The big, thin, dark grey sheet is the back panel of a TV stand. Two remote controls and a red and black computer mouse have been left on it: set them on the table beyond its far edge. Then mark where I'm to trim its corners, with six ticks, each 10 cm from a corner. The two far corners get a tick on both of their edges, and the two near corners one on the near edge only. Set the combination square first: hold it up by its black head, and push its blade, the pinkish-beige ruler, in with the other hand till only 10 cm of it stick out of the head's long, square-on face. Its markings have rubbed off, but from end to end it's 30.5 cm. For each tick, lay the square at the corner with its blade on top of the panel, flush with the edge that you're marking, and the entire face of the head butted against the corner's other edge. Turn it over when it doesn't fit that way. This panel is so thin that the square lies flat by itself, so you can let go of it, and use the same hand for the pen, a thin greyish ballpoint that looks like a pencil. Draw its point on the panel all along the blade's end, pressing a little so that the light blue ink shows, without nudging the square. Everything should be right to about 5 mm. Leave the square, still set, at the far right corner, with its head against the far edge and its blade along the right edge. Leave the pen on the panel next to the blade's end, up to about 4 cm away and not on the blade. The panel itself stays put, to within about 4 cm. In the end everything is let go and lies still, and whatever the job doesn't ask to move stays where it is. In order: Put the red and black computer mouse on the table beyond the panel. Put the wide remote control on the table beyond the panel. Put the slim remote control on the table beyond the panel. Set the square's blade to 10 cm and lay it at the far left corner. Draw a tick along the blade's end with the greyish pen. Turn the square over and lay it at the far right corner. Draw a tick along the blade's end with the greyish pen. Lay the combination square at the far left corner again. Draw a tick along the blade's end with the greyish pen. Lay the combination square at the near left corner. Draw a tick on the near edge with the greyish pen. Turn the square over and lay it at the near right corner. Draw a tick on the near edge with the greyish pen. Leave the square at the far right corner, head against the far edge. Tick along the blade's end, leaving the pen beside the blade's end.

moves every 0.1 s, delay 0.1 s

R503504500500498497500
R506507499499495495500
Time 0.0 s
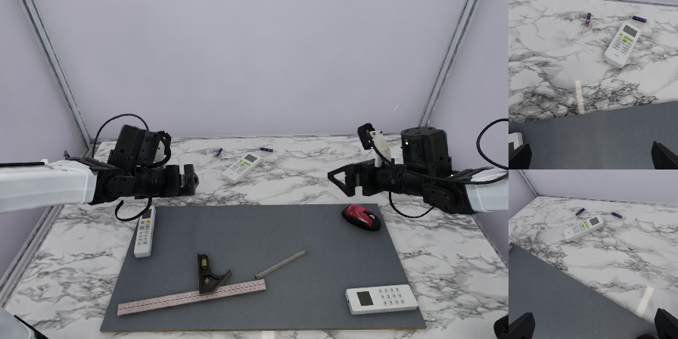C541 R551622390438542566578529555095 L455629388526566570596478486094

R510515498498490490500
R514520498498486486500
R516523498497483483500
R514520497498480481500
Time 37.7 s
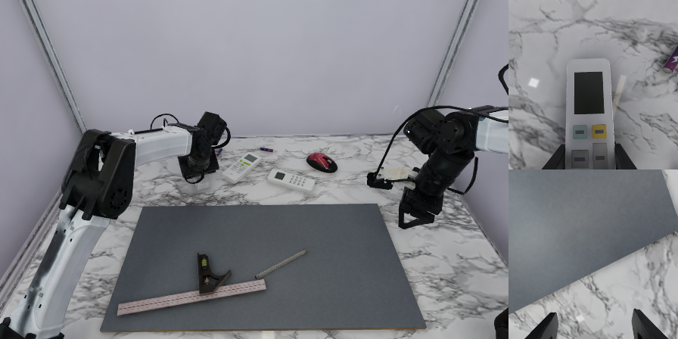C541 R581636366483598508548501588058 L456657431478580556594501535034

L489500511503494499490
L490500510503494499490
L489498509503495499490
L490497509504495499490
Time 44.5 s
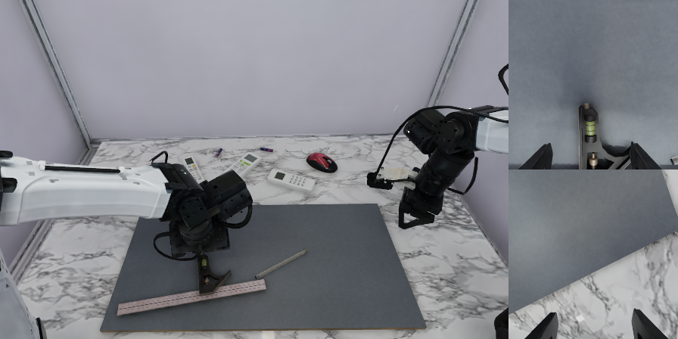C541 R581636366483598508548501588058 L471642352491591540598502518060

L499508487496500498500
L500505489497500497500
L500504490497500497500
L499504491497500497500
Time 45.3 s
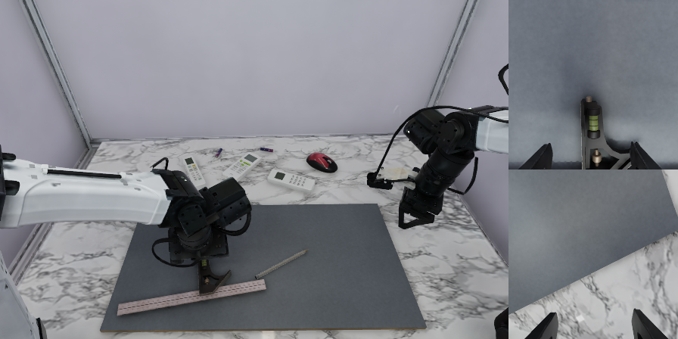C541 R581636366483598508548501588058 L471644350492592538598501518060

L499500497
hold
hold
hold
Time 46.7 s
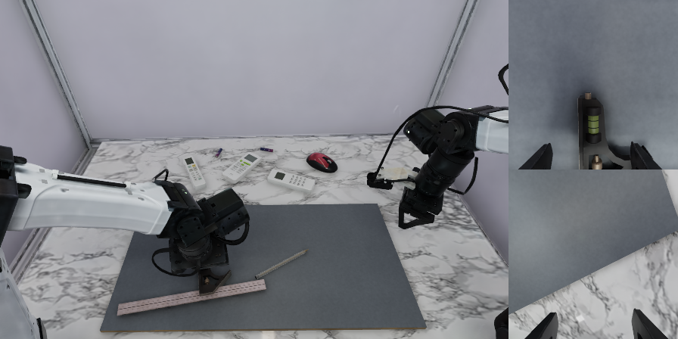C541 R581636366483598508548501588058 L471651348494593537598499518060

L501515503
L501515502
L500515502
L500514502
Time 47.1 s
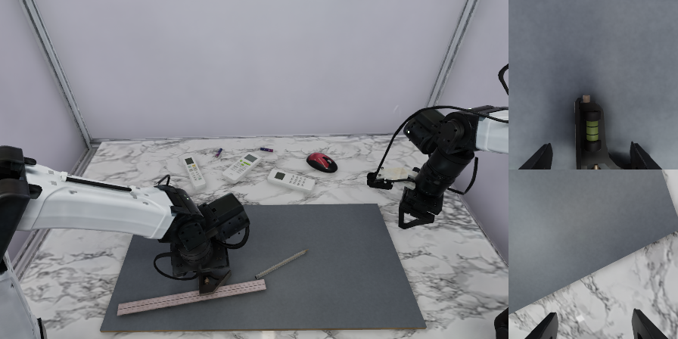C541 R581636366483598508548501588058 L472654349494593537598499518060

L500512502
L500509502
L500507502
L499507501
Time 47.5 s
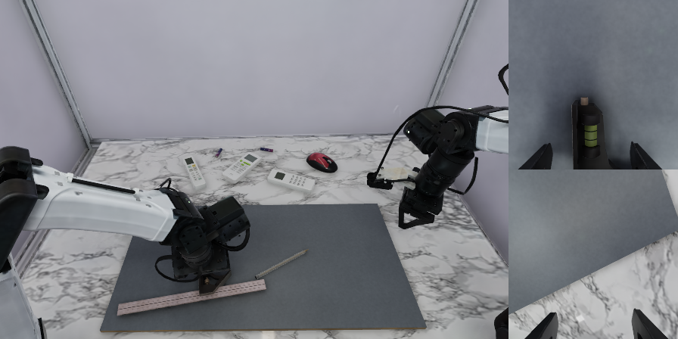C541 R581636366483598508548501588058 L472655349495593537598498518060

L499507501
L498506501
L499503501
hold
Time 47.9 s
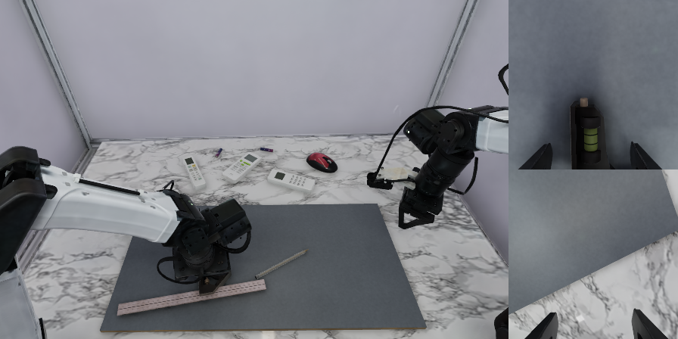C541 R581636366483598508548501588058 L472657349493593537598500518060

hold
hold
L500500501500500500460
L500500500500500500460
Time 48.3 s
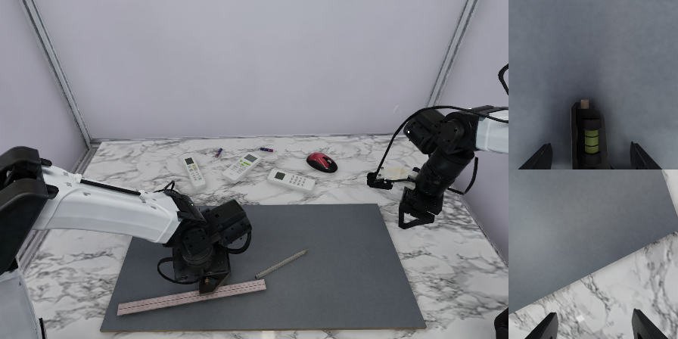C541 R581636366483598508548501588058 L472657349493592538598500518047

L499491501500499500460
L498481501500497500472
L495467503500491500472
L494453506500484499472
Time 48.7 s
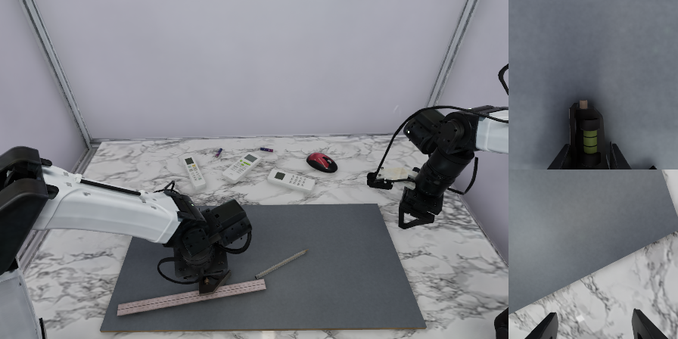C541 R581636366483598508548501588058 L471656348491593537598501520028

L491448511501479499490
L490447516503475497490
L483467520504472497490
L476486520503470498490
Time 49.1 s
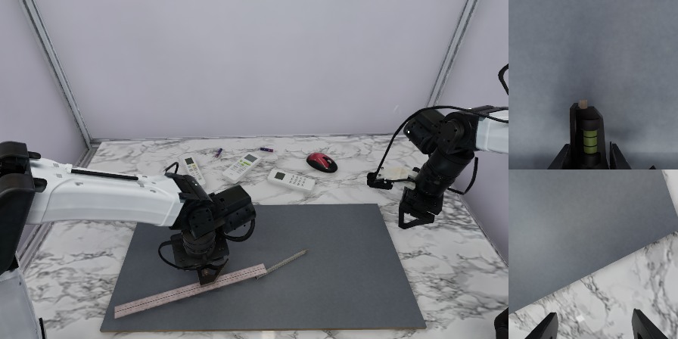C541 R581636366483598508548501588058 L471648350486593534594501535028

L476503516502473500490
L482508513502478501490
L490506511504483499490
L494499510504488498490
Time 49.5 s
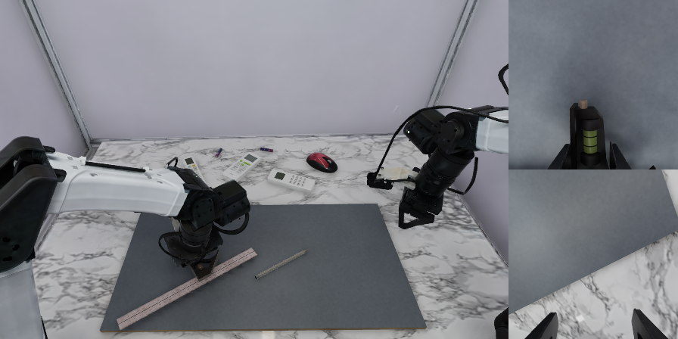C541 R581636366483598508548501588058 L465652353477593528582504556028

L496496510505491498490
L496496510504494498490
L496497510504495499490
L496498509504496499490
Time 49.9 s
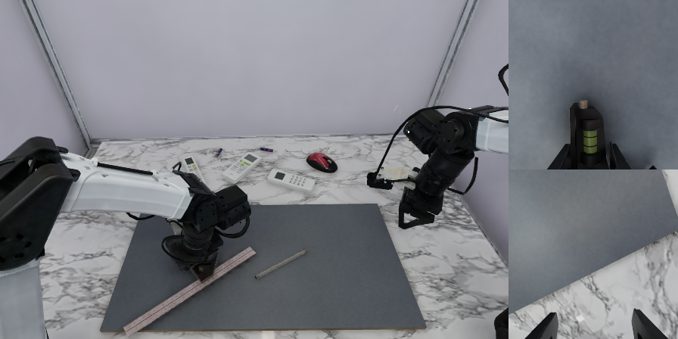C541 R581636366483598508548501588058 L464656353476593527578502562028

L496496509504497499490
L496496509504497499490
L495499508503497500490
L495499508503498500490
L495499508503498500490
L495499508503498500490
L495499508503498500490
L495499508503498500490
L495499508503498500490
L495499507503498500490
L495499508503498500490
L495498508503498500490
L495498508503498500490
L495498508503498500490
L495498508503498500490
L495499508503498500490
L495498508503498500490
L495498508503498500532
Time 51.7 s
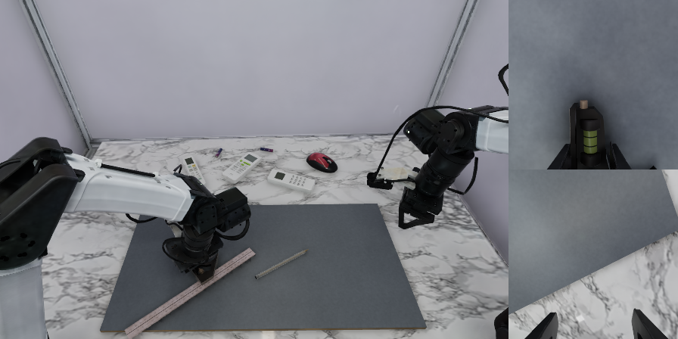C541 R581636366483598508548501588058 L464656353475593527578502563028

L495499508503498500532
L495490508503499500530
L497482502500501500500
L499479498498508501500
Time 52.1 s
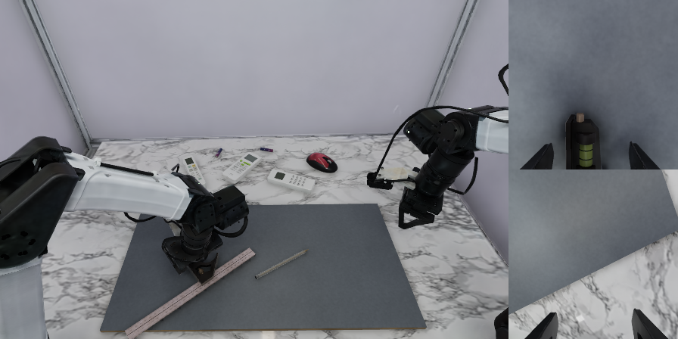C541 R581636366483598508548501588058 L463656356475592530576500565059

L502476497497515502500
L503476497496522502500
L503479497495526503500
L502483496495529504500
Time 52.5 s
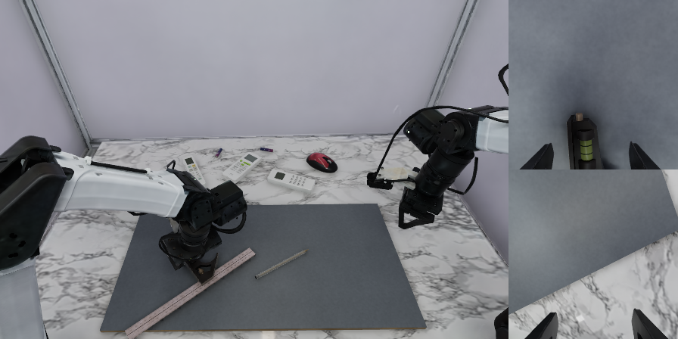C541 R581636366483598508548501588058 L463653356477592532582501557059

L501487495494531505500
L500491494493532505500
L502491495493533505500
L504491496493534504500
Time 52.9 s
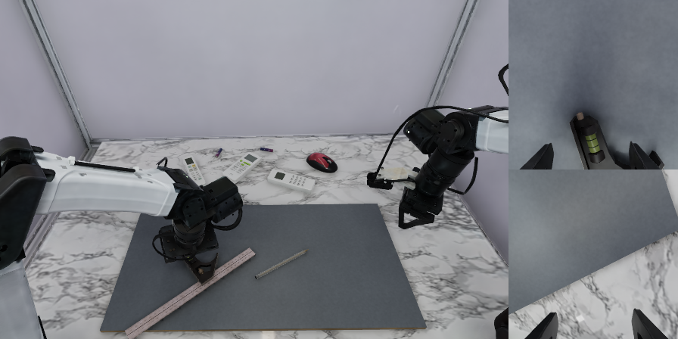C541 R581636366483598508548501588058 L462651356479592534593508535059

L506491495493535503500
L506492494493535503500
L507492494493535502500
L508492494493536502500
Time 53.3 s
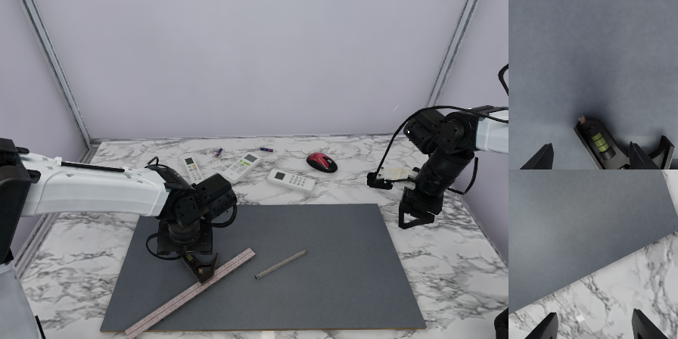C541 R581636366483598508548501588058 L461649356484592536599516503059

L508492494492536502500
L509492494492536502500
L509493494492536502500
L509493493493536502500
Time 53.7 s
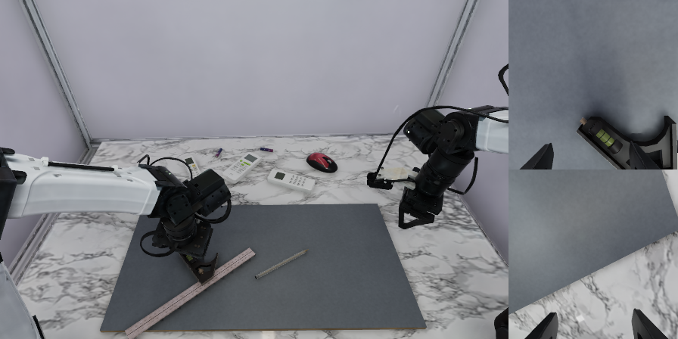C541 R581636366483598508548501588058 L461648357489593535595520474059

L509493493493536501500
L509492493493536501500
L509491493493536501500
L509491493493535501500
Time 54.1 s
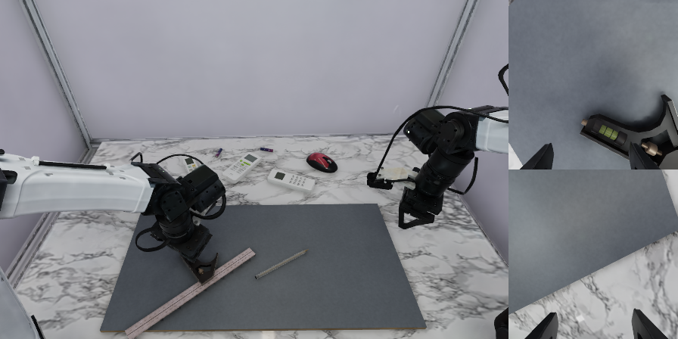C541 R581636366483598508548501588058 L461648357494594532582523448059

L510491492493535501500
L510491492493534500500
L510490492493533500500
L510489492493533500500
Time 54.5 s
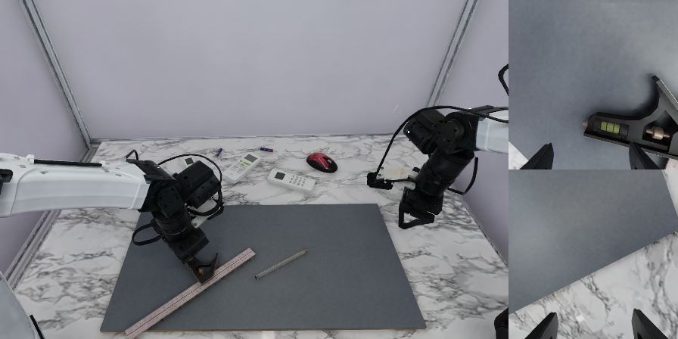C541 R581636366483598508548501588058 L461648357497596529566524429059

L510487492493533500500
L511486492493534500500
L512485493493535499500
L512485493493535499500
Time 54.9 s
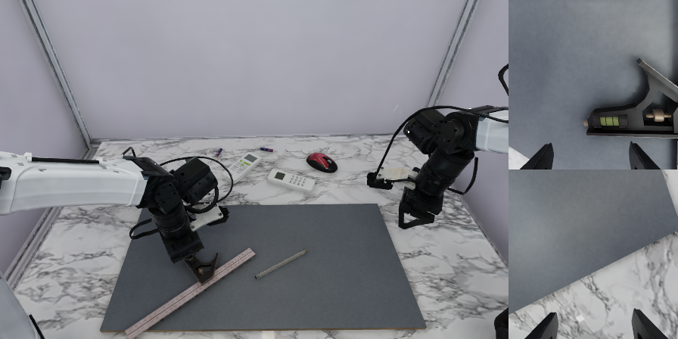C541 R581636366483598508548501588058 L461647357500597525542523412059

L511486492492535500500
L511487491492535500500
L511488490492535501500
L509492489491535501500
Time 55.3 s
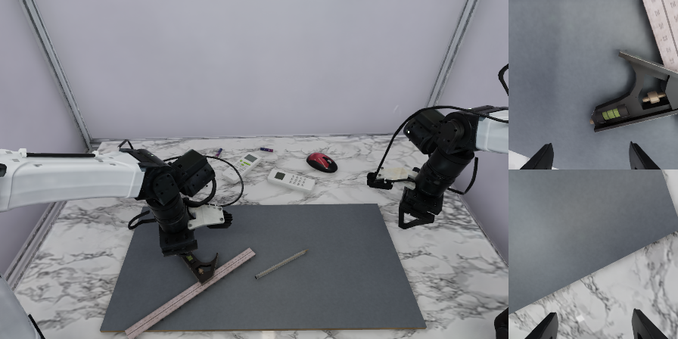C541 R581636366483598508548501588058 L461644357503598522515521403059

L509495489490535502500
L508498489490534502500
L509499489490534502500
L508499488490535501500
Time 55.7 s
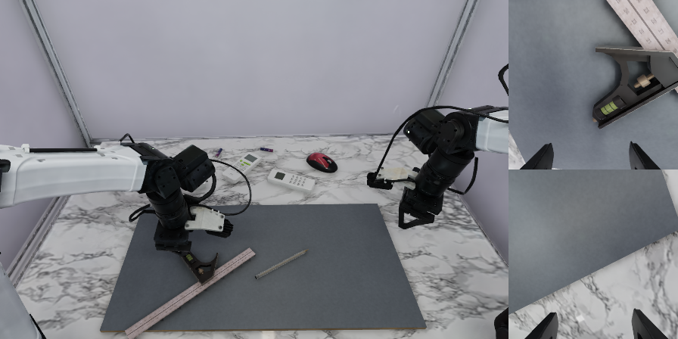C541 R581636366483598508548501588058 L461645357502599517487517402059

L509499489490535501500
L509499489490535501500
L509499489489534501500
L508499489489534501500
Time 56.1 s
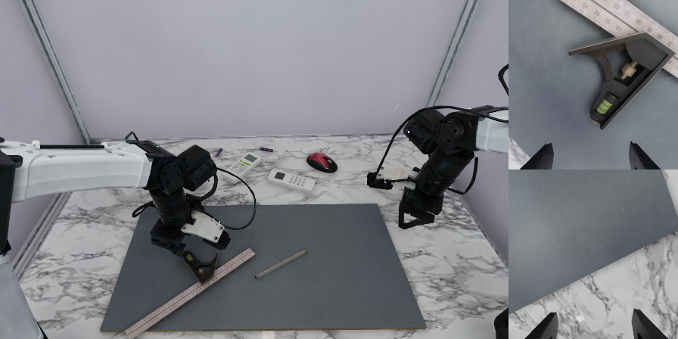C541 R581636366483598508548501588058 L462646357501599512459512409059

L507498488489534501500
L507500487489533501500
L507501487489533501500
L508503487490526500500
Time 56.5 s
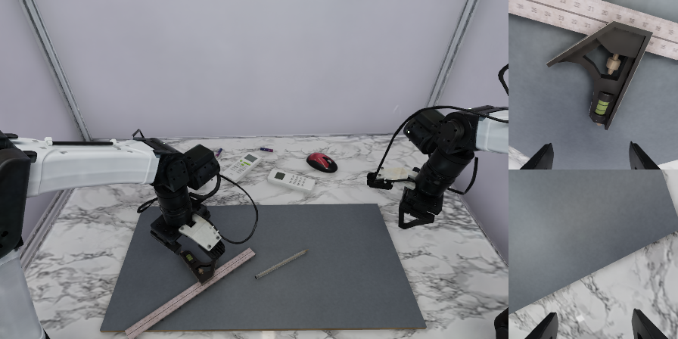C541 R581636366483598508548501588058 L462647358498600508436505423059

L508504487491519499500
L508504487492513497500
L508502488493510497500
L508501488493507496500
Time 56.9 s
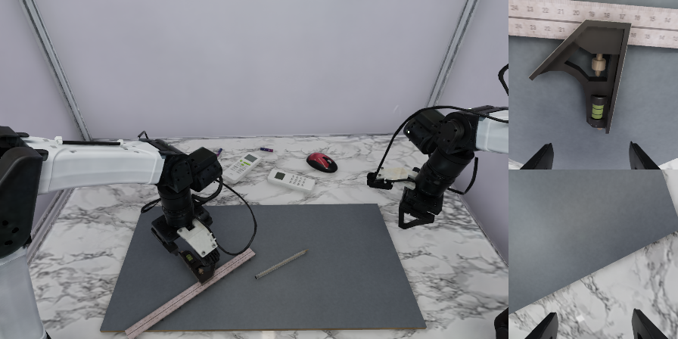C541 R581636366483598508548501588058 L462648358497600506427502432059

L508501488493506496500
L508501487493505497500
L507501487492504497500
L507501487492504497500
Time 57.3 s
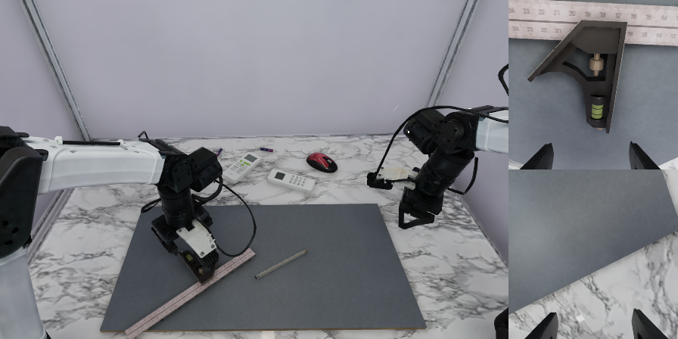C541 R581636366483598508548501588058 L462648357497600506426502433059

L508501488493504496500
L507498491495503497500
L505497493497502498500
L503497496
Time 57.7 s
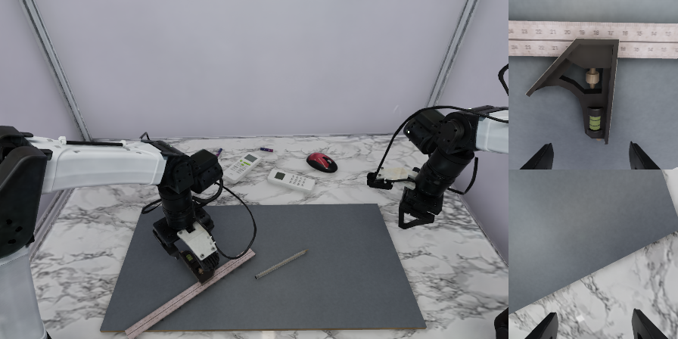C541 R581636366483598508548501588058 L463649355499600501424500435059

L502497499
L501498501
L501498501
hold
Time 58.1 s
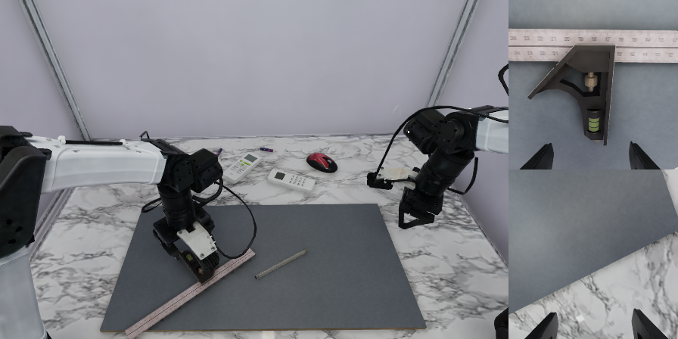C541 R581636366483598508548501588058 L463649355500600499424500435059

hold
L501502498
L502505496501502500500
L503511493
L502515492501502500500
L500517493500502500500
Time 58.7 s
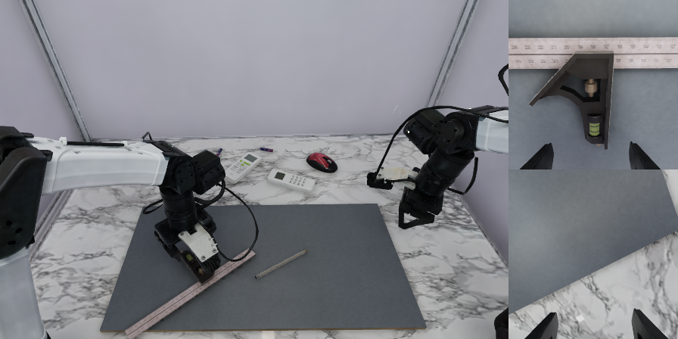C541 R581636366483598508548501588058 L464650353500600499422499437059

L500515497
L501514500
L500516500
L499517498
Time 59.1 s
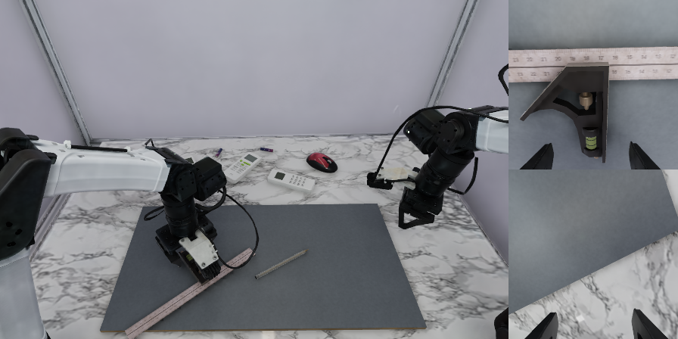C541 R581636366483598508548501588058 L465652352500600499422499438059

L499517498
L499516499
L499514499
L499512499
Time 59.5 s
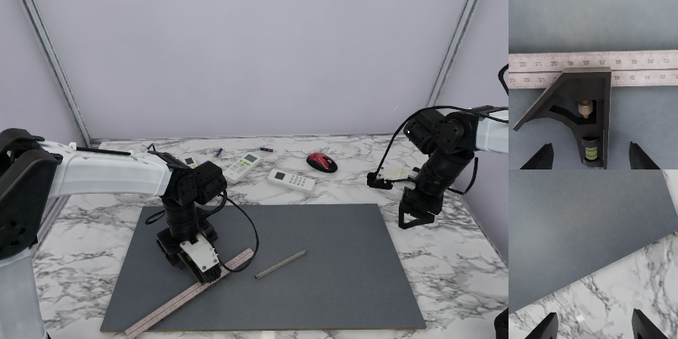C541 R581636366483598508548501588058 L465654352500600499422500438059

L498510498
L498509498
L498508498
L497508497
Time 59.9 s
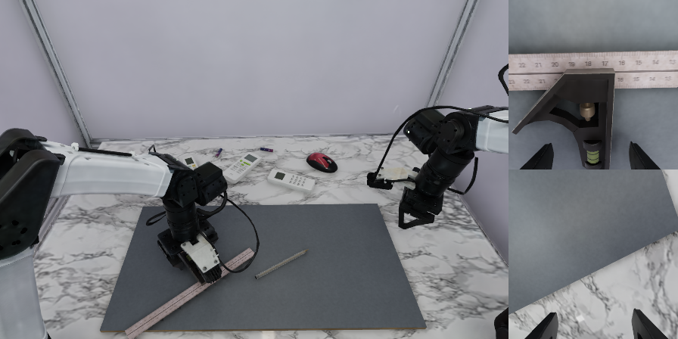C541 R581636366483598508548501588058 L465655352500600500422500438059

L498507498
L499505499
L500502500
hold
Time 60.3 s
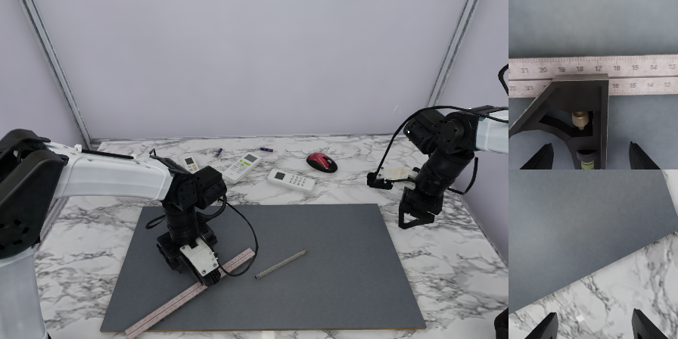C541 R581636366483598508548501588058 L464657352500600499422499438059

hold
hold
hold
L500499500500500500460
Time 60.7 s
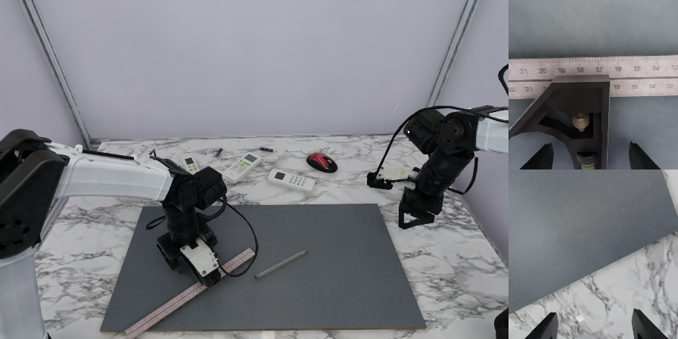C541 R581636366483598508548501588058 L464657351500600499422499438059

L500499500500500500460
L500490501501499500460
L499482500500497500472
L501477501500490500472
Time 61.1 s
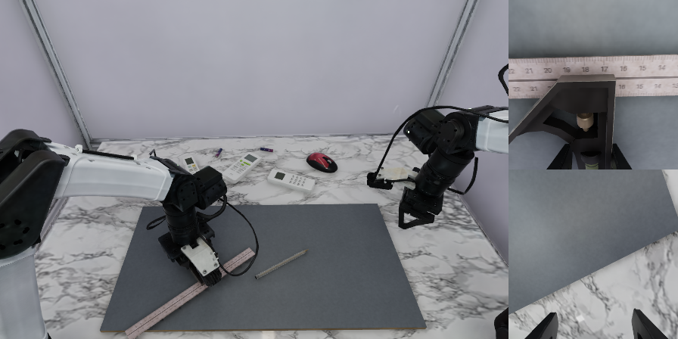C541 R581636366483598508548501588058 L465657352501600500422500438029

L502472502500484500472
L504470504500477500490
L508469508502472498490
L511470511503469497490
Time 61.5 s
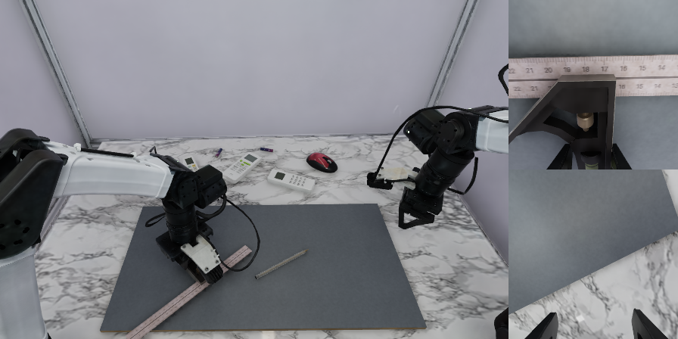C541 R581636366483598508548501588058 L464655351498600497432496427029

L511472510503468497490
L510473510502467497490
L510474509502467498490
L510474510502466497490
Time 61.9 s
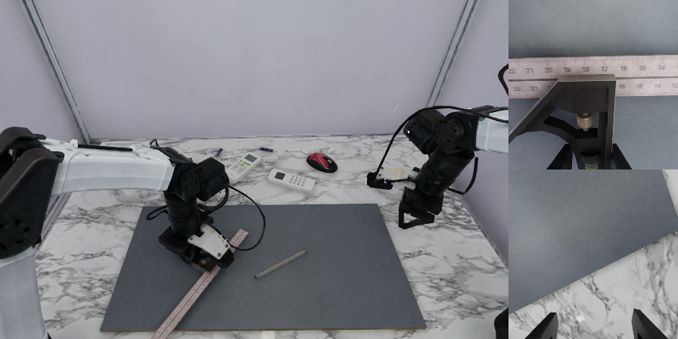C541 R581636366483598508548501588058 L465652352498600498451497413029

L511474510503466497490
L511473511503466497490
L512473511503467497490
L513474512503468497490
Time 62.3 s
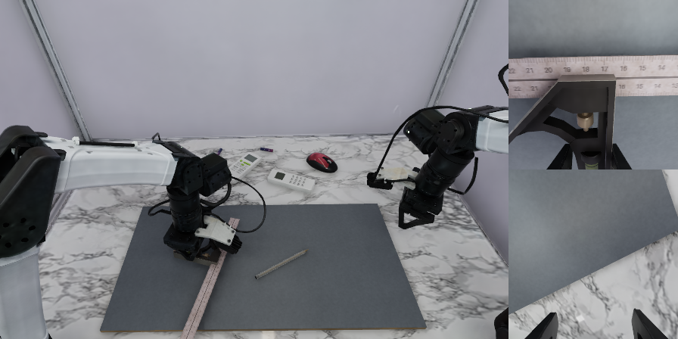C541 R581636366483598508548501588058 L466650353497600497479497402029

L513476513504468496490
L514478513504468496490
L515479514504468496490
L516479516505468496490
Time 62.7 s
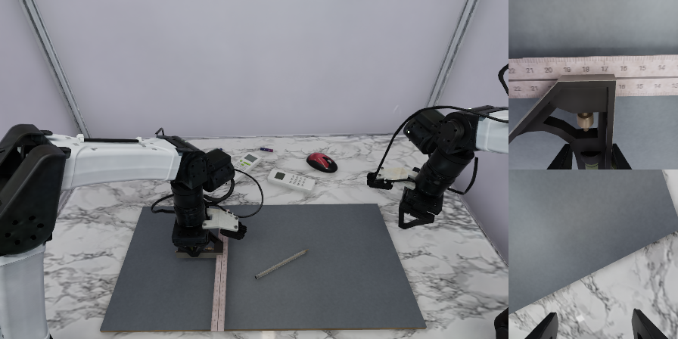C541 R581636366483598508548501588058 L467648355496600496506497400029

L517479517505468495490
L517479517505467495490
L517478517505467495490
L517478517505466495490
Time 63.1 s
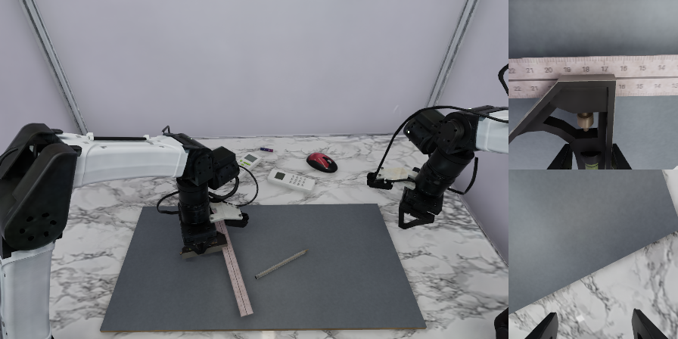C541 R581636366483598508548501588058 L469649357496600496536498407029

L518478517506466495490
R491501504501497503500 L518478517506465495490
R483502507502495506500 L518478517506465495490
R469503513504491512500 L517478518506466495490
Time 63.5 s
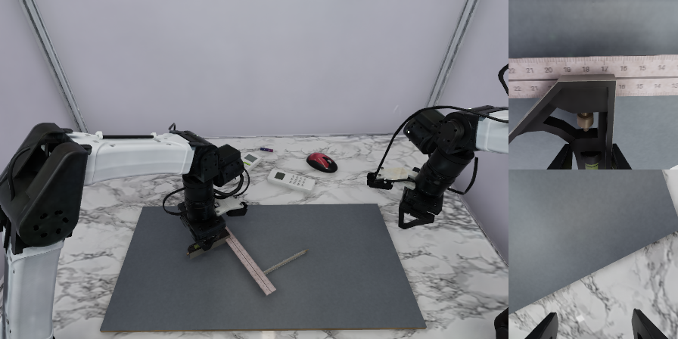C541 R581636367483598508548501588058 L471649359495600496559499419029

R458504519505489517500 L517477518506467495490
R460502517505489516500 L515477516506474495490
R457501519506488519500 L515476516506474495490
R454499521507487520500 L515476516506473495490
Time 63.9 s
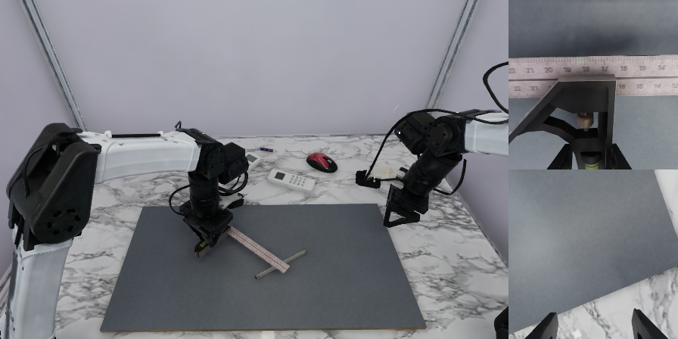C541 R572638370470595508540505591058 L474649361495600496580501439029

R458498519506488518500 L514476516506477495490
R454498520507487520500 L515477517507476495490
R451496522508486522500 L515477517507475495490
R456493522508488520500 L513477516507478495490
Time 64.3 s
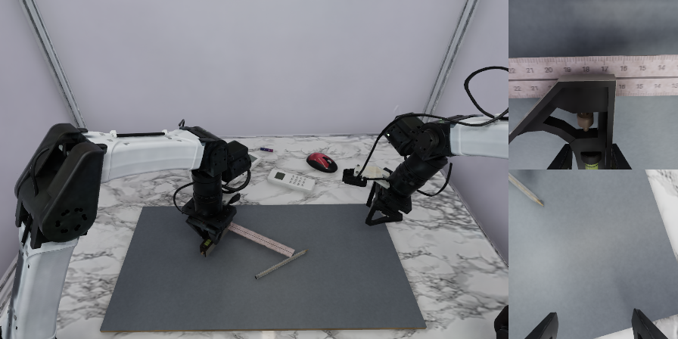C541 R563640373457590506532509594058 L475649362496600495589502455029

R453493523508487521500 L514476517507476495490
R450491524509486522500 L514476518507475495490
R455489522509488520500 L514476518507478496490
R452490521509487522500 L514476519508477496490
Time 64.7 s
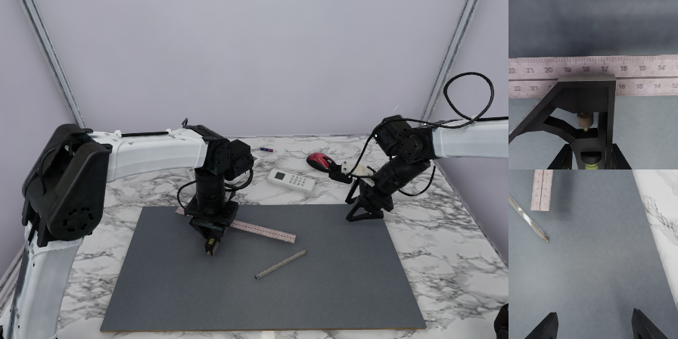C541 R552642378443582504522510597058 L477649363496600494596502473029

R452489521509487522500 L513476518508478496490
R455488520509487521500 L511475517507479496490
R459491518509488519500 L510475516507483496490
R464491515508489518500 L510475515507486496490
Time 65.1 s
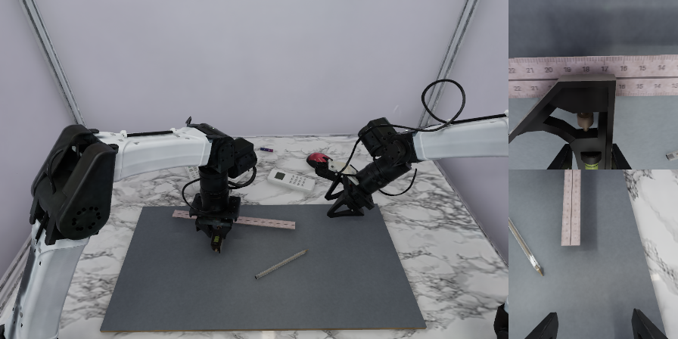C541 R541644382430572501510509599058 L479649365497600494600503492029

R468491514508490517500 L508476514507489496490
R471492513507491515500 L508476514507491497490
R474491511507492513500 L508476514507492497490
R478489508506493511500 L507476514508494496490
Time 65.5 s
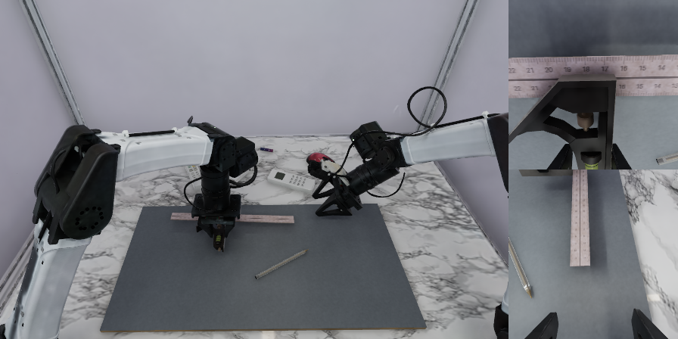C541 R535645385423564498504508600058 L479650365497600494600503499029

R482491507506494509500 L507475514508495496490
R485493506505495508500 L506475513508496496490
R486497506505495508500 L507475513508497496490
R486499505504495508500 L506476512508498496490
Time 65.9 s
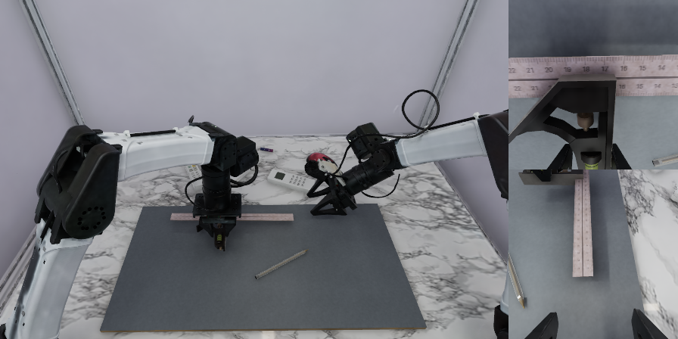C541 R533646386421561498502506600058 L480649366498600494600503502029

R487498504504495507500 L504479511507498497490
R488496503504496506500 L501484507505499498490
R490493502504496505500 L500486505504500499490
R490492501504496505500 L500488503504500499490
